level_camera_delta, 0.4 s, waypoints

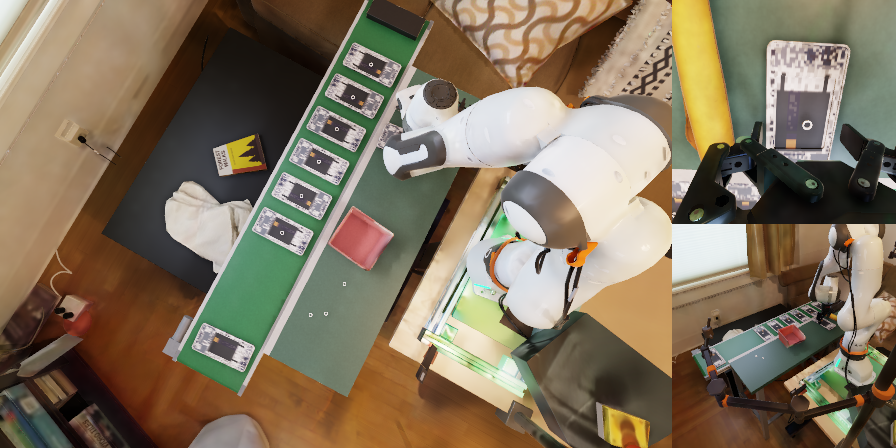R 205 1104 339, 0 100 0, -41 0 -91, 89. Camera 1407, 0 100 10, 100 0 0

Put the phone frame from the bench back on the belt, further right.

R501504500500500500499
